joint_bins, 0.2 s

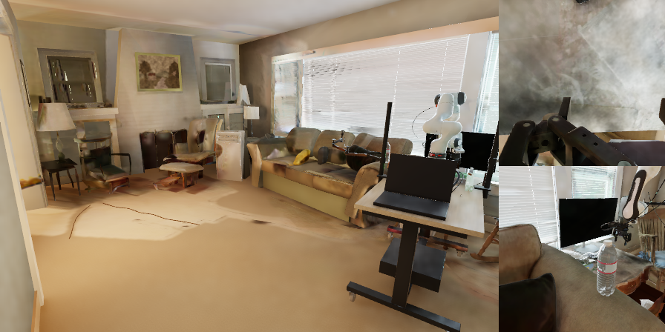R joints 3 35 -12 -138 9 176 93, 473 -117 124, 6 -10 -99, 95 -31 9, 88. Camera -2720 -219 770, 77 60 -23, 61 -79 0

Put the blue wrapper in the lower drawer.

104 141 137 154 128 125 118 254
